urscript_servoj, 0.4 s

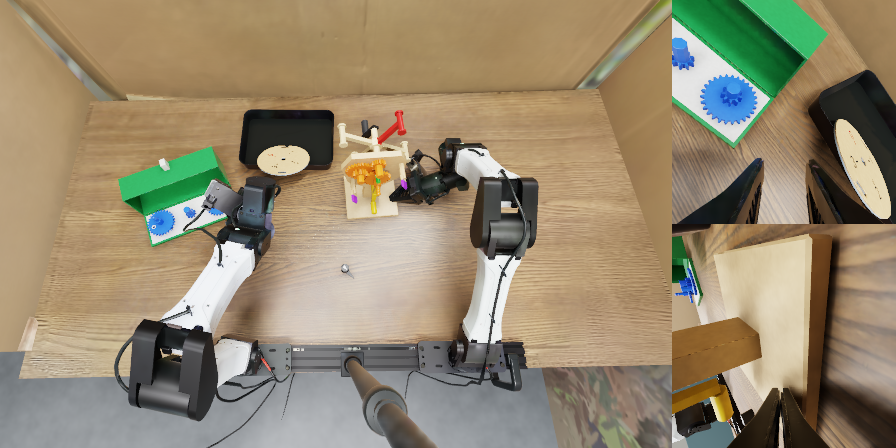R joints -1 138 96 -61 -56 -11, 407 -119 24, -9 83 -55, 0 -55 -83, 0. L joints -12 81 45 -12 -35 -65, 367 266 135, 66 43 -62, 74 -53 41, 27. Camera 33 34 893, 33 1 -94, -1 -100 -1
servoj([-0.0251, 2.4004, 1.6720, -1.0648, -0.9786, -0.1844]) # right
rq_move(255) # right
servoj([-0.2156, 1.4201, 0.7793, -0.2071, -0.6087, -1.1272]) # left
rq_move(178) # left

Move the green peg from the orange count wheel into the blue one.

servoj([-0.0335, 2.4298, 1.6673, -1.0448, -0.8769, -0.1881]) # right
servoj([-0.4731, 1.3788, 0.6405, 0.0508, -0.8258, -0.8651]) # left
rq_move(175) # left
